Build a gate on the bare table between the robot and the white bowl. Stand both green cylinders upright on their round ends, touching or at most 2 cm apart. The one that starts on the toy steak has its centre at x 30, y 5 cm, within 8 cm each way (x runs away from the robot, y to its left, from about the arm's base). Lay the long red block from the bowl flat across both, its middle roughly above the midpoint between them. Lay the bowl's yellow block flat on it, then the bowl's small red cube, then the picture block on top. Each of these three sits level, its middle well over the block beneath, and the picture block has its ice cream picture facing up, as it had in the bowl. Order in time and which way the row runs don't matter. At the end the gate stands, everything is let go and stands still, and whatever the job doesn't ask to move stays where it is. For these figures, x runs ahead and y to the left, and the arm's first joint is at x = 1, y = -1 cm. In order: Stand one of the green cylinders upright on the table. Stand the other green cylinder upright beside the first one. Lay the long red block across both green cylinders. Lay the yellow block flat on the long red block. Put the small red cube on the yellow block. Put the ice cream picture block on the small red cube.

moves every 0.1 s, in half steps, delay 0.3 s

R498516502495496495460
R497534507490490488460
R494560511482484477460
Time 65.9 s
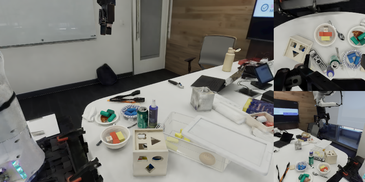C526 R468525427491598481458514590088e401446345

R491582518477480469461
R490570516481484473470
R491574518481484473479
R497576517483482468489
R498568514485484472500
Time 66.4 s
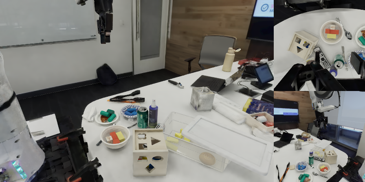C526 R466535429504595470452528583049e401446348

R495576517487484472500
R495580519489484469500
R495580519489484469500
R491588522493482471500
R490592524497482472500
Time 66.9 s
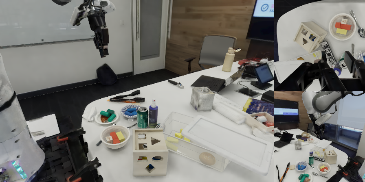C526 R465547431522590462450543575037e404446352

R490594524500482474500
R493574519501486480500
R491574520505484483500
R492578524510484484500
R490586524512482484500
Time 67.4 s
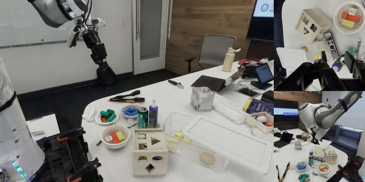C526 R463563434542582462451556567037e409447358

R487572518510486488500
R485576521515484491500
R486580525519480495500
R486588525522478496500
R488572514518484497500
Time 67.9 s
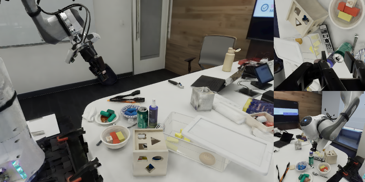C526 R462578437553580470449558564037e414449364

R488574514521482503500
R489578520525480506500
R489578520526478508500
R487586518526476512500
R485592519529474515500
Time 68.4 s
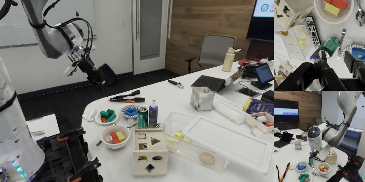C526 R459592442557581487442551563037e420452369

R488576516523480514500
R488580514524478520500
R487584520526474522500
R491564520521480519500
R492572524522480523500
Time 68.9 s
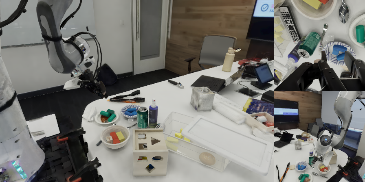C526 R457606445553584510429537560037e429456374

R489580532524474524500
R490590538529470528500
R492596536527470530500
R491582532521478527500
R494570536514486522500
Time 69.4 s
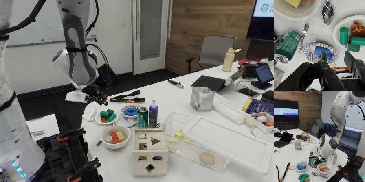C526 R455620448539585535414519548037e443465378

R494556537509490517500
R494544539506492513500e571570490
R496536537506494509500e564562485
R499530531505494507500
R506526523505494505500
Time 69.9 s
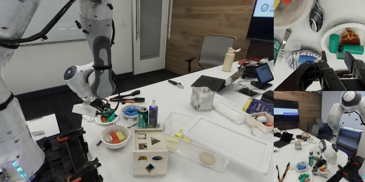C526 R455633451526586545409506540037e459477380

R508522521505496503500
R507520519e543544477
R505518519502494502500e544544474
R507516519
R510514512
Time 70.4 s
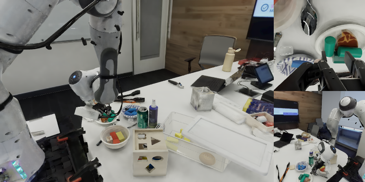C526 R454638454521586547408501539037e466485378

R508508511e524526484
R506502511e516516487
R506498511
R508498509
R509498507
